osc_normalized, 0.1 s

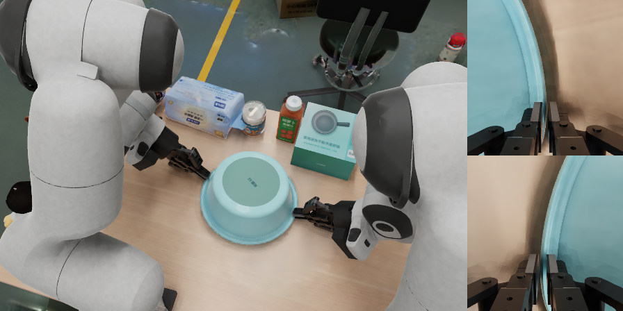R 316 -70 25, 12 78 -61, 9 60 79, 7. L 362 198 25, -11 -79 -61, 9 60 -79, 5. Camera -109 -14 968, 49 13 -86, 26 -97 0

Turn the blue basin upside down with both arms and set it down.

[-0.001, -0.005, 0.006, 0.005, 0.000, -0.005, 0.52, -0.002, 0.005, 0.006, 0.010, 0.005, 0.009, 0.56]
